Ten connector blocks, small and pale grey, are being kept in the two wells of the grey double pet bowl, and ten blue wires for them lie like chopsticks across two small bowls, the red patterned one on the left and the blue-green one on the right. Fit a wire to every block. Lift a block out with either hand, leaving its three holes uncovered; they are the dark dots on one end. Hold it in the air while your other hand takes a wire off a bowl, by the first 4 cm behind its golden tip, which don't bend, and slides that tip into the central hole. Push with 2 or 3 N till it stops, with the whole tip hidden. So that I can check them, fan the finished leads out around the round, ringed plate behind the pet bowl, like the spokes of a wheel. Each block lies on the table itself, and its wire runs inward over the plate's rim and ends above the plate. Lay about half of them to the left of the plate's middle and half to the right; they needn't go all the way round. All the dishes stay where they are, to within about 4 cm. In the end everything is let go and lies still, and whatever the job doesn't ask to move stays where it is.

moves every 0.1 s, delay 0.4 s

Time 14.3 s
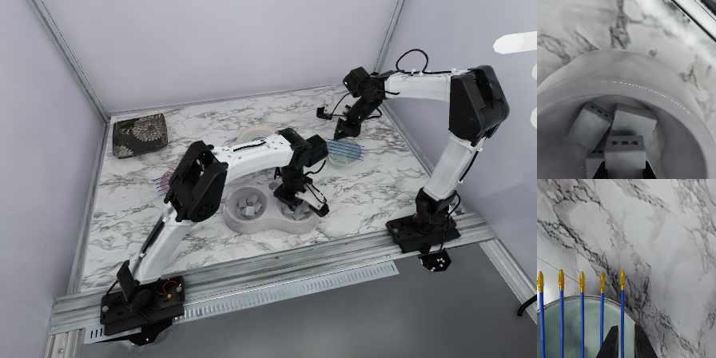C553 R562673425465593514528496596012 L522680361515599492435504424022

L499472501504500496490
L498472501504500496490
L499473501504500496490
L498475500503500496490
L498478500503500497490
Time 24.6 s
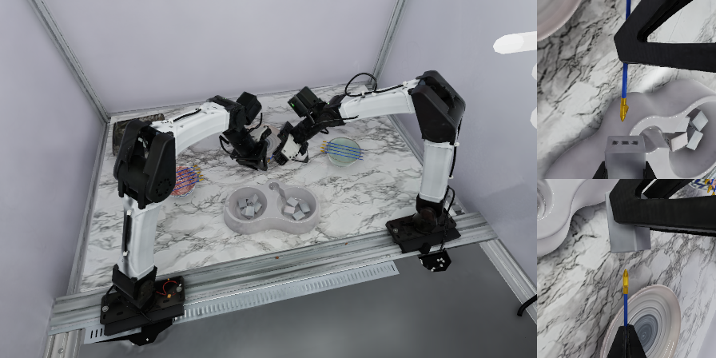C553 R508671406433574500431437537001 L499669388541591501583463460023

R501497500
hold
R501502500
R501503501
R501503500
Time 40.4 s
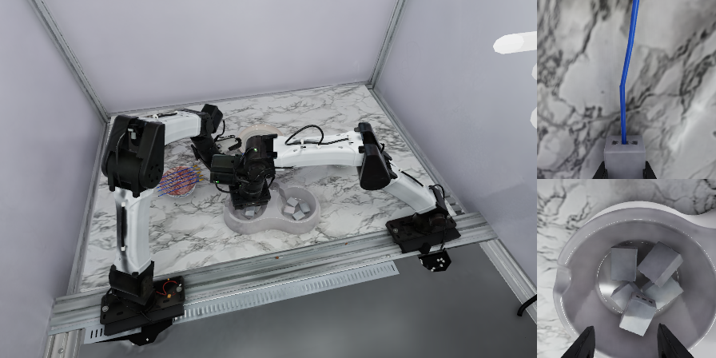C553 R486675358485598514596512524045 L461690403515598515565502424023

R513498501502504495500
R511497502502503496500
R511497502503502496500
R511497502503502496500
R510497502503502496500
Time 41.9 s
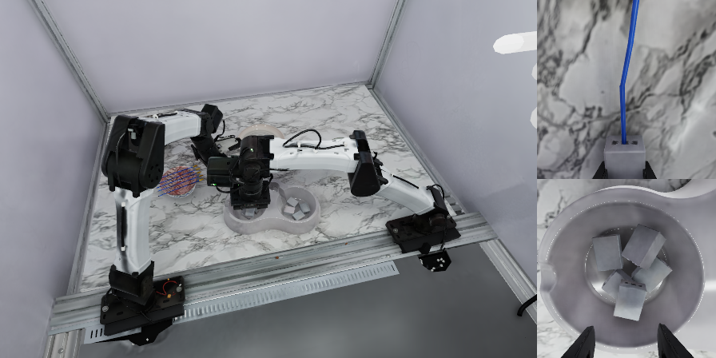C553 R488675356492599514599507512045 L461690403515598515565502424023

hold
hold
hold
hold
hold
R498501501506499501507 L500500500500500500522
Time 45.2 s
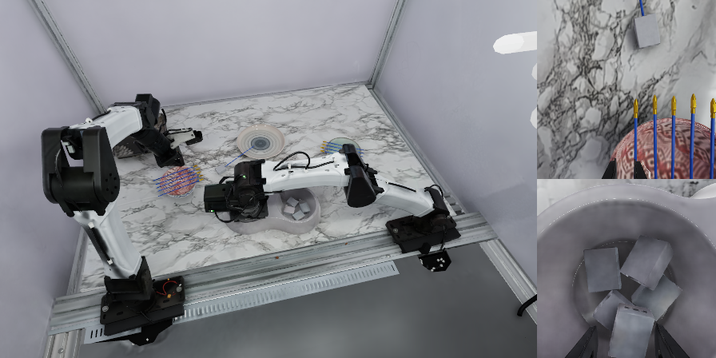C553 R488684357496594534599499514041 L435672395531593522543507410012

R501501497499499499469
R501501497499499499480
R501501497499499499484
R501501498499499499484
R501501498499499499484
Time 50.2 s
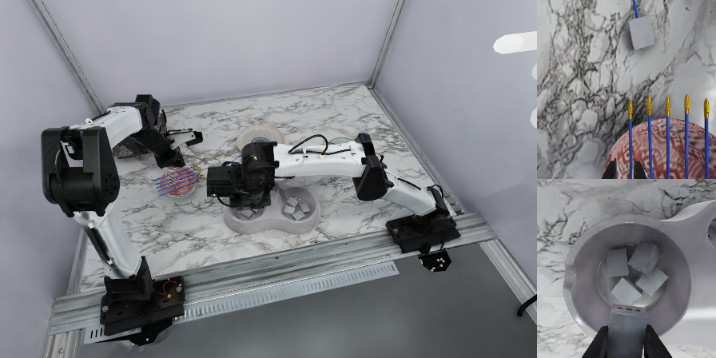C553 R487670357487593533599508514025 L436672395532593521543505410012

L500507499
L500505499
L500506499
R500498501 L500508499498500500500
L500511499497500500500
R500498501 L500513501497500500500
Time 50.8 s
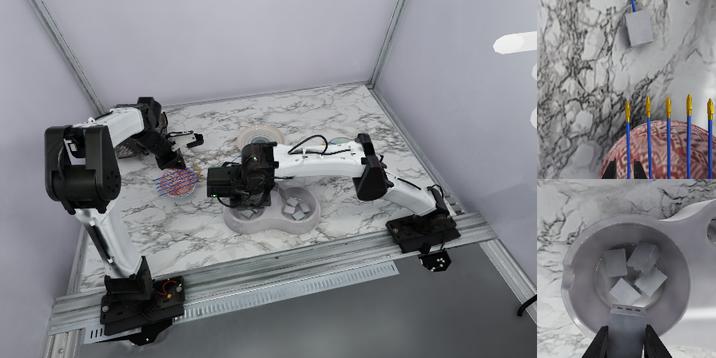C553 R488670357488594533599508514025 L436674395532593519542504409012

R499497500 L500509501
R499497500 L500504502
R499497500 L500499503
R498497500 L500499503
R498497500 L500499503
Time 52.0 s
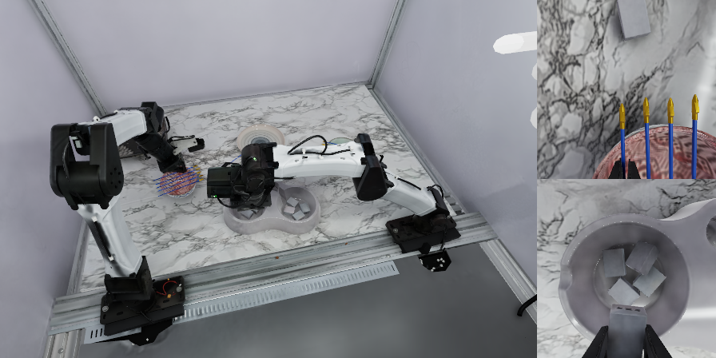C553 R488670357488594533599507514025 L436678394532594514542500409001

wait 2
R506500508499494501490 L504488501505503500499
R511500516498488503490 L507477502509507500499
R514498521497482505490 L517474504514513501499
R505488524496479511490 L526472505519517501499
R496487523495477514490 L535475506521521500499
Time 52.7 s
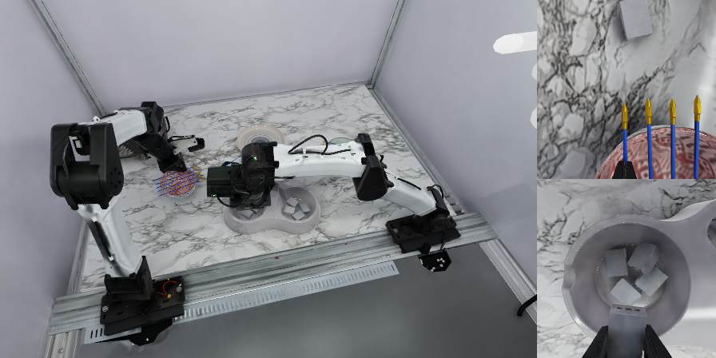C553 R488671357488593533599508514025 L436678394532594515542500409001

R496494519495475512490 L538481506522522500499
R499501516495473510490 L537485509522522499499
R500503515495473509490 L537487510522522499499
R502501515495473509490 L539485511523523498499
R501497515495473510490 L540483512524523498499
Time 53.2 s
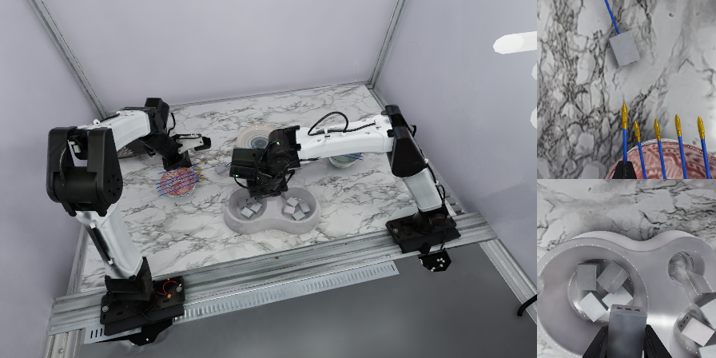C553 R498669366479594527594512532025 L443673395534591524524516404001

R502496514495472511490 L540482512524524498499
R503496513494472511490 L540481512524523498499
R504497513494471510490 L540480512525524497499
R504497513495471510490 L540481511524523497499
R505498512495471510490 L542481510524524497499
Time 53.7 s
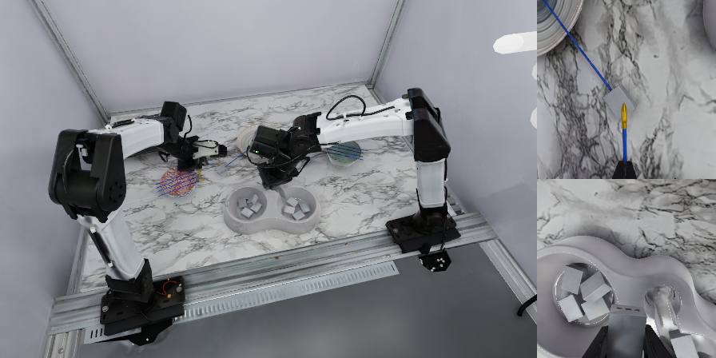C553 R503670375467593515582520554025 L456675397541586531499535406001

R507499511495471510490 L545481511523524497499
R504498509495473510490 L547484508518521497500
R500497506496476509490 L545488506512517497500
R497498502496480508490 L540492505508513497500
R495499498496483507490 L534490507506509496500
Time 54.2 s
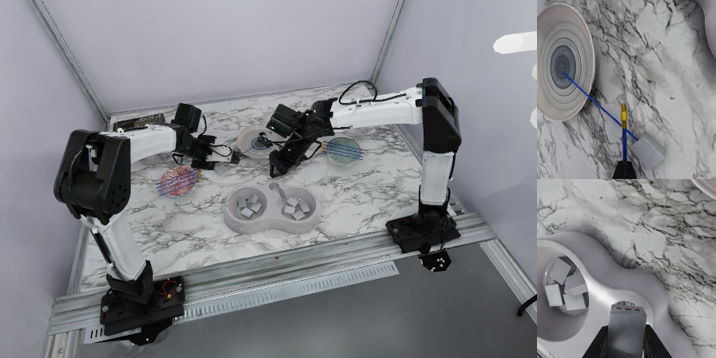C553 R509669383458591500564529571025 L469672401551577539475556421001

R495500498496486506490 L528486509506507496500
R492500500497489505490 L524484506505506496500
R489501501497491504490 L521486503505505496500
R487502501497493503490 L519488500504505496500
R486504502496494503490 L518489499503505496500
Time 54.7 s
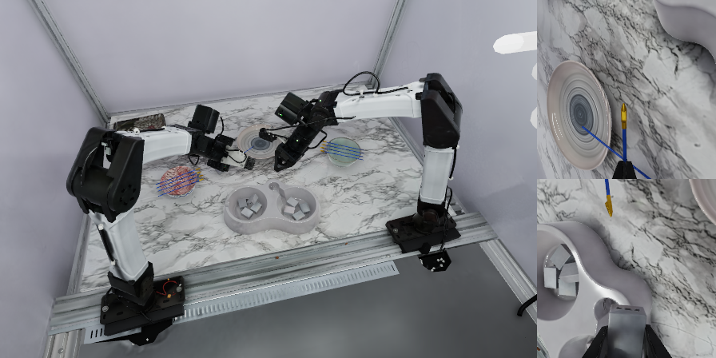C553 R511668387453588490547534581025 L481673401557574535464561430001

R488508502496495502490 L517489499503505496500
R489509502495495501490 L516489499503504497500
R489508502496495502490 L516490499503504497500
R491506500496495502490 L513490501503503497500
R493507498496496501490 L510489503503503497500
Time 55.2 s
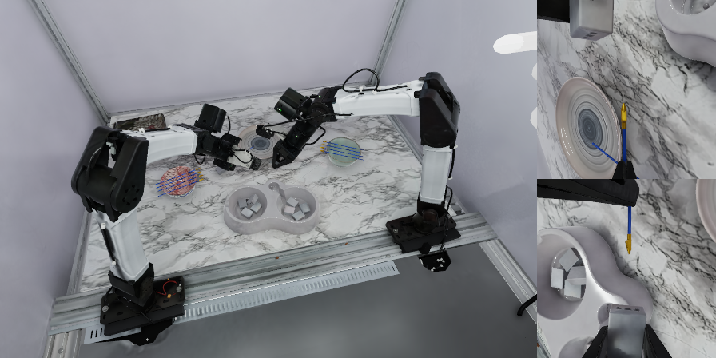C553 R508667389451586489542535584025 L486672400558574534461562432001

R494506498496497501490 L507489504503502497500
R494506498495497501490 L507490504503502497500
R494507498495497501490 L507489504503502497500
R495507498496497501490 L507489504503502497500
R498505498497498501490 L507490504503501497500
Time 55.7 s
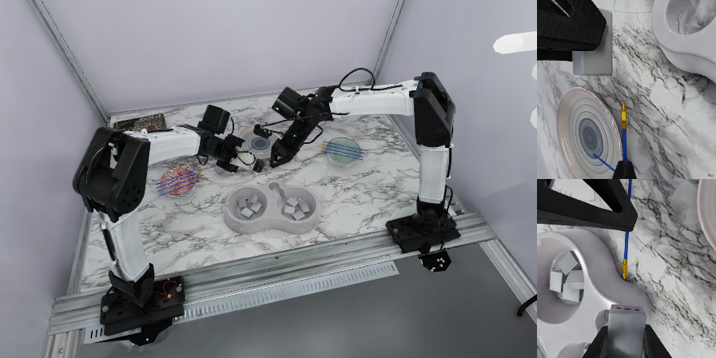C553 R507667390451586488540535585025 L488672399559574533460562433001

R499501499 L506491504502501497500
R499498499 L504494502
R499498500 L503496501
hold
hold
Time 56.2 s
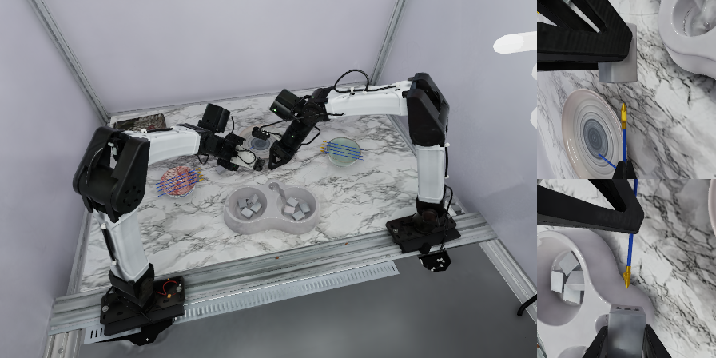C553 R506669389451585483538539584024 L489670400561572534460564435001

hold
hold
hold
hold
hold
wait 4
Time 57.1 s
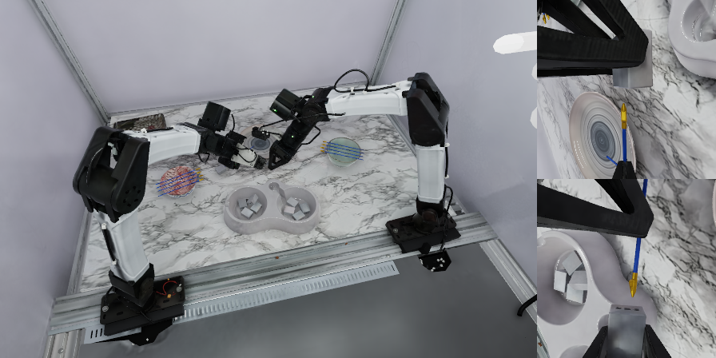C553 R506669389450585483537539584024 L490669400562571534461565435001

L501502497
L503503495499501500500
L503503495
L502503496
L500503497
L499503498
L499503498
L499503498
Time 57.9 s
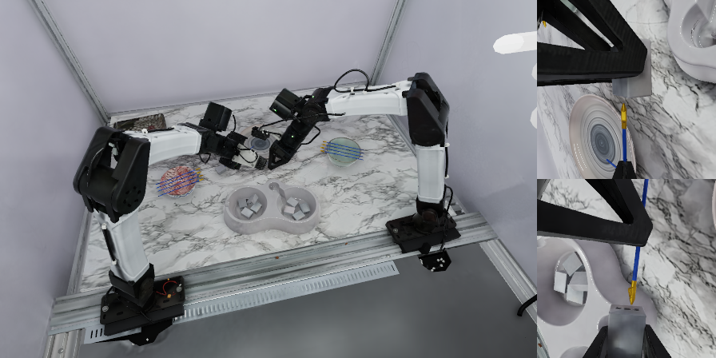C553 R506669389450585483537539584024 L491669399562571533460565436001

L499503498
L499503498
L499503498
L501503496
L504503495500501501500
L504503495
L503501497
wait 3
L502500498500501500500
L505501497
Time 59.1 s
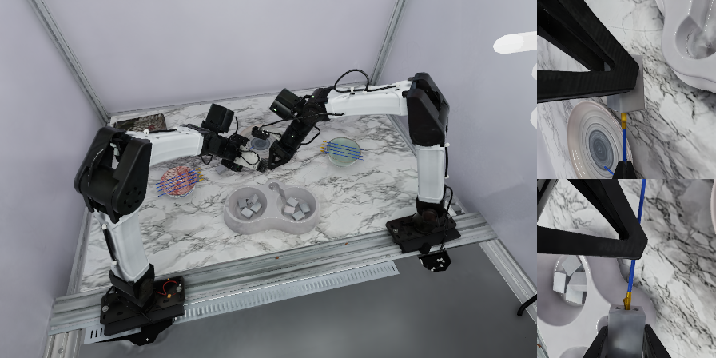C553 R506669389450585483538539584024 L492670398563571532459565436001

L507501496500502500500
L509501495
L509501495500503500500
L510501494
L509501494
L508501495
L505501496
L503501498
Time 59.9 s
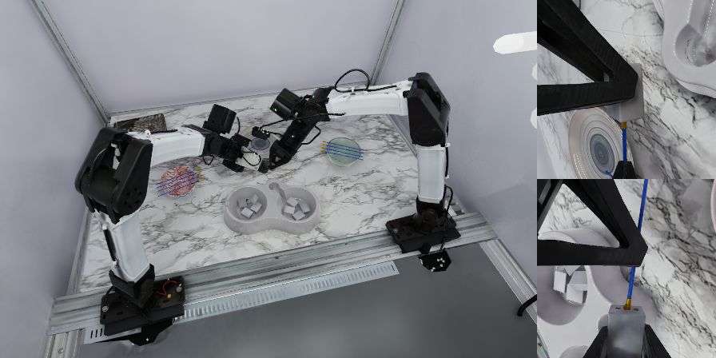C553 R506669389450585483538539584024 L494669397563571531458565437001

L503501498
L503501498
L502501498
L502501498
L502501498
L502501499
L502501499
hold
R498500502
R498500502
R498500502
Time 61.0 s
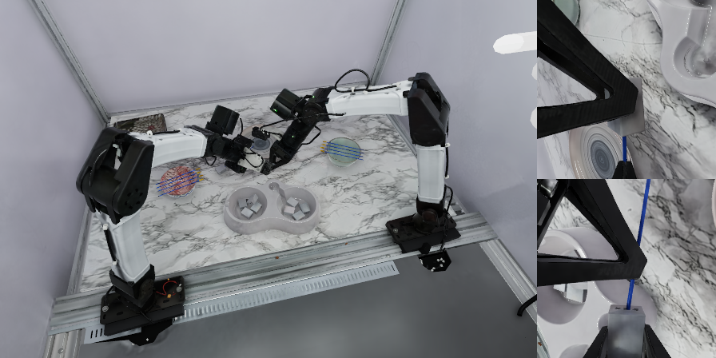C553 R506669389450585483538539584024 L496670396564571531457565437001

R498500502
R498500502
R498500502
R498500501
R498500501
R498500501
R498500501
R498500501
R498500501
R498500501
R498500501
R498500501 L500500499500501500522
R498500501 L500500500500501501522
L487491499500500501518
R505503497499500497490 L471480502
R507504496498500496490 L465473504
R515507509501495496490 L469473504503498500500
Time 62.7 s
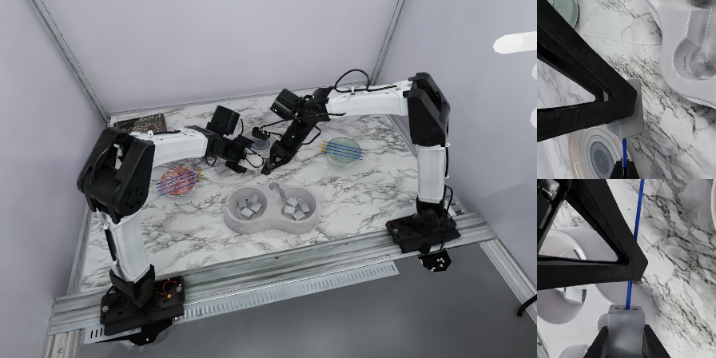C553 R505668390448584484537538585023 L497671395564571529457564437021

R523510522504491496490 L478476503503498500500
R522510522504491497490 L487480502504499500500
R523510526505487498490 L491483503504499499500
R522510524506483499490 L492482505505498499500
R521509522506481500490 L492481506505498499500
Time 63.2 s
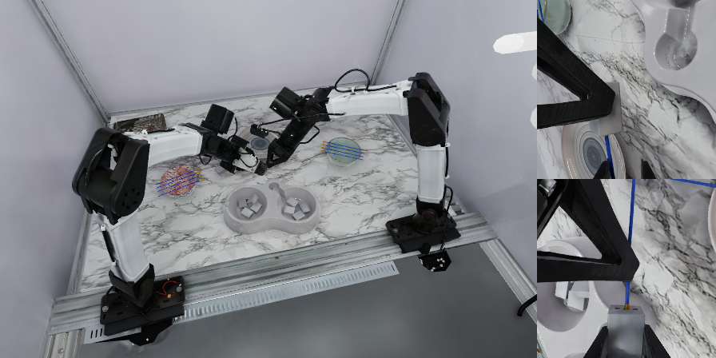C553 R506668392448584485535537586023 L491669394564573526455562436022

R522508526506480501490 L492482506505498499500
R523507529507479501490 L493487505504498499500
R520505525506479501490 L496494504
R521506525506478501490 L503501496499499504500
R522507524506477501490 L508504490497498507500
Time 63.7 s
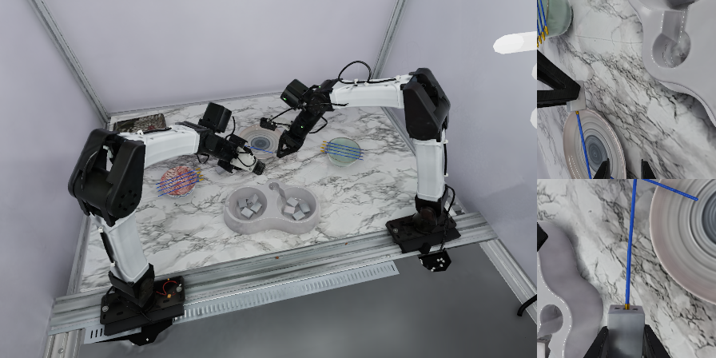C553 R515672406450586487525529592023 L490666394564572527456563437022

R521506521505478502490 L510504487496498509500
R523507523505478502490 L518507483495497512524
R523507523505478502490 L523510481493496515524
R520506521505479502490 L522513482492495515516
R521506522505479502490 L522519482491495517500
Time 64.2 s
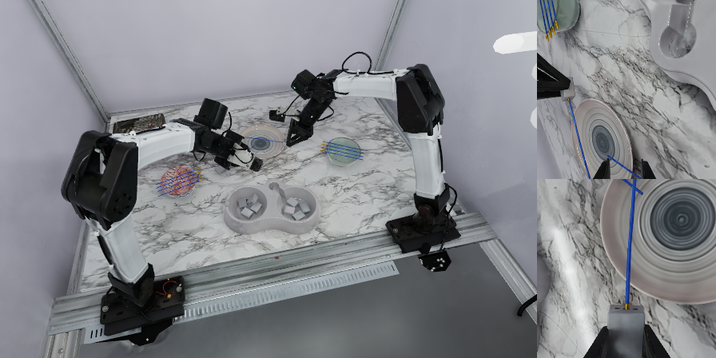C553 R523674422451586488507518598023 L490664393562574528454563437022

R522507522504478501490 L519530481488493520500
R520506519503479501490 L515536482488493520500
R522507520503479501490 L517535479488493521500
R524508519503478501490 L516533478488493521500
R522507516502479501490 L515529481489493520500
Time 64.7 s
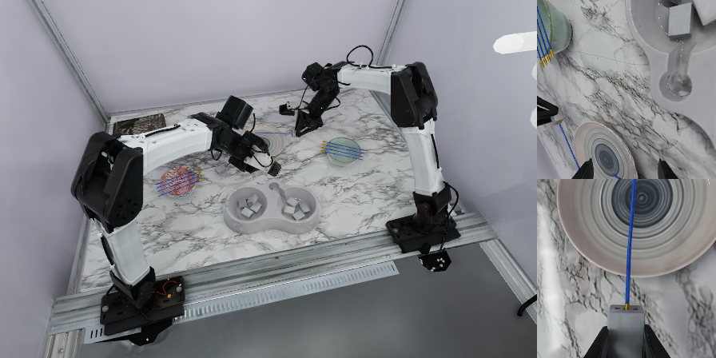C553 R531677436452587488488507599023 L501662387552582526446554436046

R521513513502480502490 L515530479489494521500
R518517506500481501490 L512531478489494521500
R515519501499483501490 L509530479490494521500
R509515498498485501490 L504528481492494518500
R505512492496489501490 L500526483493495517500
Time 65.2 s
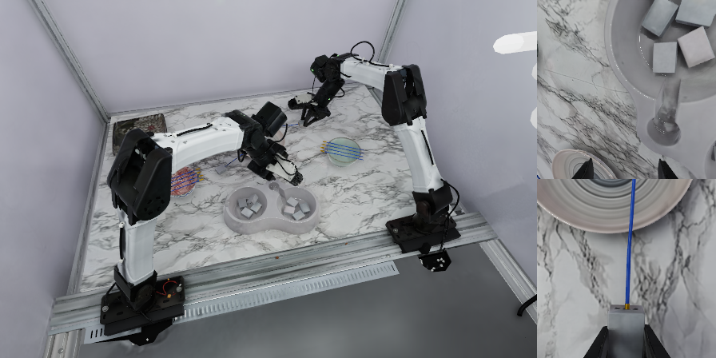C553 R539680452453588490469495595023 L511666380536591518439538430046

R502508489494493501490 L499524486494495516500
R500506487494495501490 L501522489495496514500
R500506487493497500490 L501523489495496514500
R500506487493497500490 L499524487495497513500
R500507487493498500490 L499522489495497513500
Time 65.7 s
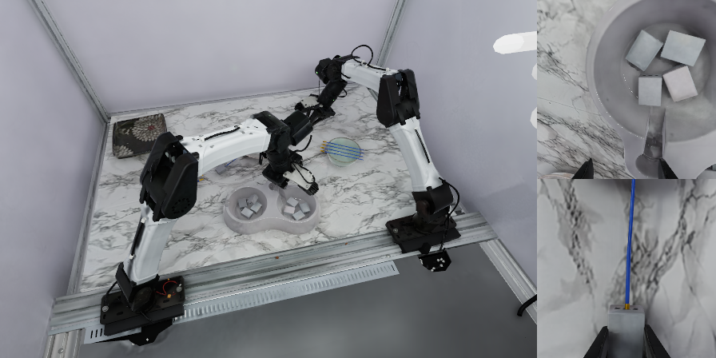C553 R543686456455588487457491590023 L517669375522597513436524427046

R500508487492498500490 L498522489495497512500
R500507487492498500490 L499521490496497512500
R500506487493498500490 L496521491496497511500
R500504486493498500490 L494520492497498510500
R500501486493498501490 L493519493498498508500
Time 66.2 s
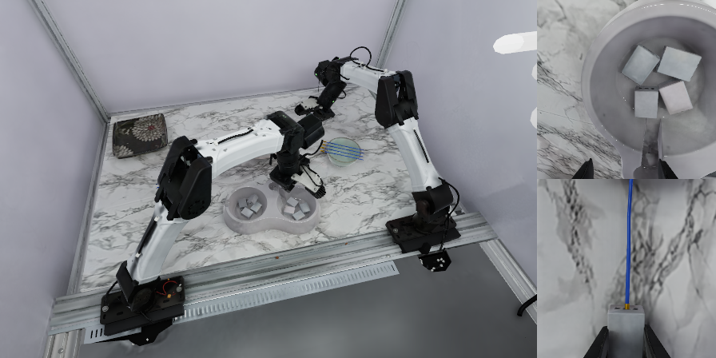C553 R543688456455588486456492589023 L520671373516598510436518425046

R500501486493498501490 L493518495498498508500
R500501486493498501490 L494518495498499507500
R500501487494498500490 L494518495498499507500
R500501490495499500490 L496517496499499506500
R500501494 L497513497499499505500
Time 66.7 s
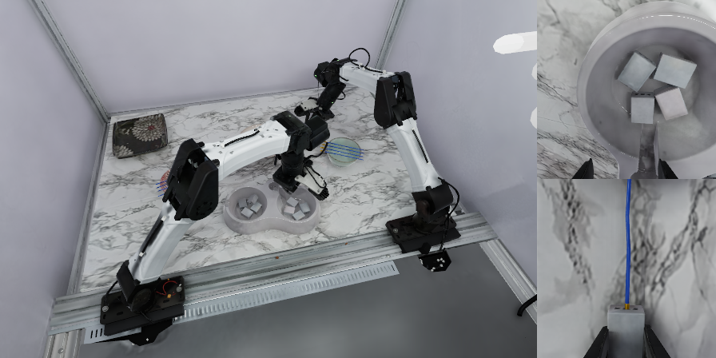C553 R543689456455588485456493589023 L521671371512599509436514424046

R499500497 L498508498
L498503499
R499499501
R499499502 L500498501
R499499502 L500498501
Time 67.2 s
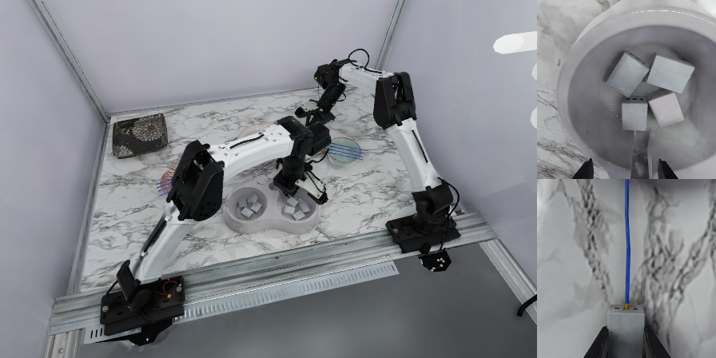C553 R543690453455587479455499589023 L520676370506600507436509424046

R499499502 L500498501
L500498501
L501498501
L501498500
L501498500
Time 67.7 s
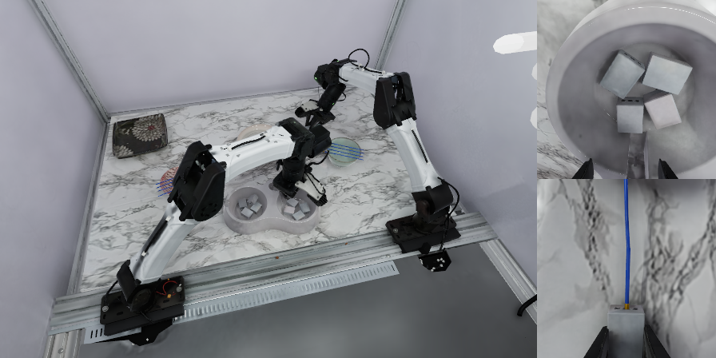C553 R543689453455587479455498589023 L519676370505600507436509423046

L501498500
L501498500
L501498500
L501498500
L501498500
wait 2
R497487497501502500490
R494474493501504501490
R487470481498509500490
R481466469496514499490
R478464469497514500490
R474465469498516500490 L491496508502500495472
R474470471497518500490 L480493516504500491472
R480478474496518500490 L477492517505500490481
R480479473496518500490 L474483527508500486500
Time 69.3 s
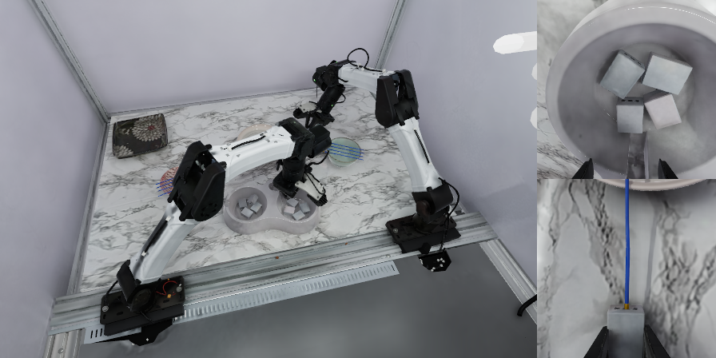C553 R540686445456587477462506592023 L519676370505600507436509423046

R479479473497518500490 L476479533511500482500
R480477473497518500490 L475484530510501482500
R478476472497519500490 L474485531511502482500
R477476472497519500490 L475485533512502481500
R480478473497519500490 L476486531511503481500
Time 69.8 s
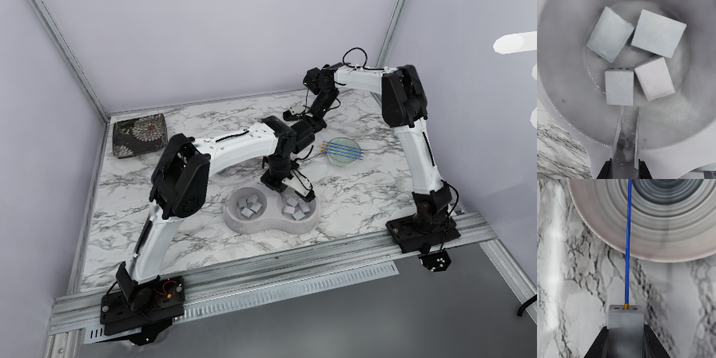C553 R532682432456587477479515597023 L509675375513599510439516422018

R480479473496520499490 L475485531512503481500
R480480473497520499490 L475483531512504481500
R481480475497520499490 L476484529512504482500
R481480473497520499490 L475483529512504482500
R480480473497520499490 L475483528512504481500
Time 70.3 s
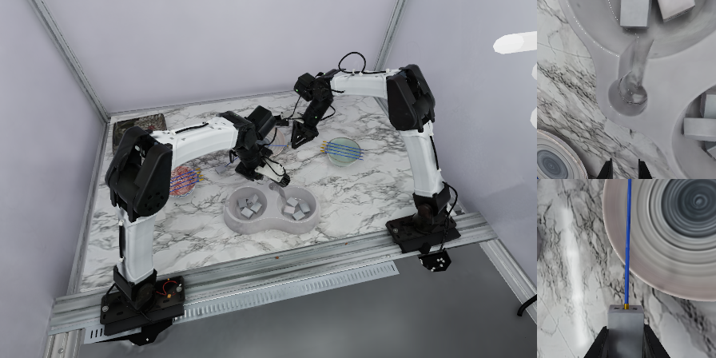C553 R524678418454586477497524597023 L495671385530593520446533423018

R481480474497520500490 L475484526512504482500
R480480473497520500490 L489486519512504482500
R481480474497520500490 L504488511512505483500
R482480477497519500490 L515491504511506484500
R487482486499516501490 L517491502509505487500
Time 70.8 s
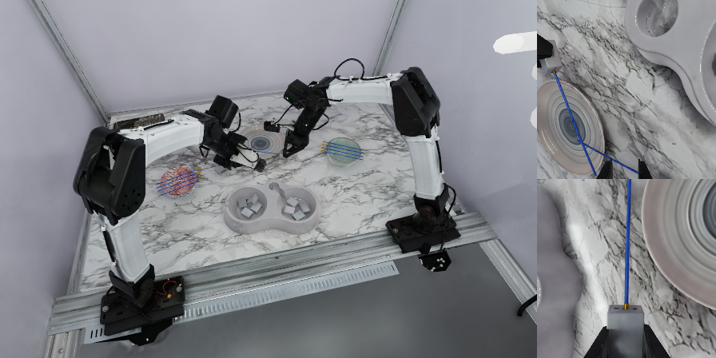C553 R516675405454586478516532593023 L482667396546584529455550426018

R491484490500514501490 L519492500507506490500
R493485494501512501490 L520492497505506493500
R493485494502511502490 L521495494504506495500
R493484494503509502490 L520497492503505496500
R493483494503508503490 L517499493502505496500
